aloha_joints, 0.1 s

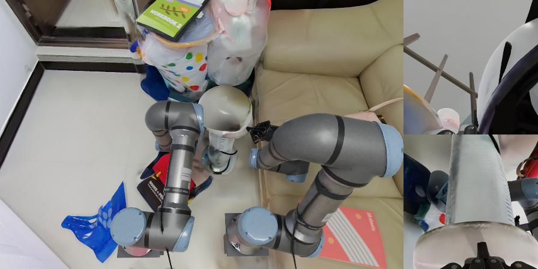R joints -103 -109 -145 18 135 132, 435 -251 521, 54 60 -59, -75 66 -2, 0. L joints -96 -171 -90 -21 -78 145, 607 -48 519, 18 -24 96, -67 -74 -6, 8. Camera -139 -8 1492, 49 -2 -87, -1 -100 2
[-1.680, -2.978, -1.578, -0.365, -1.357, 2.536, 0.09, -1.791, -1.910, -2.533, 0.314, 2.348, 2.297, 0.00]

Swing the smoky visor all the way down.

[-1.680, -2.978, -1.578, -0.365, -1.357, 2.536, 0.00, -1.788, -1.928, -2.532, 0.332, 2.346, 2.298, 0.00]
